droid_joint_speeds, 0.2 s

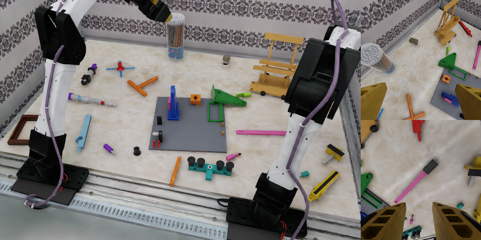R joints -21 97 83 -71 -10 18, 314 -392 145, 14 12 -98, -62 -76 -18, 34. L joints -11 124 140 -66 31 27, 493 95 300, 42 -62 -66, -80 -60 6, 92. Camera -433 -181 755, 69 17 -70, 23 -97 -1

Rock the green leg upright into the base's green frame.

[0.03, -0.25, -0.07, -0.03, -0.02, -0.38, 0.62, -0.16, 0.17, -0.12, 0.25, 0.11, 0.00, 0.00]
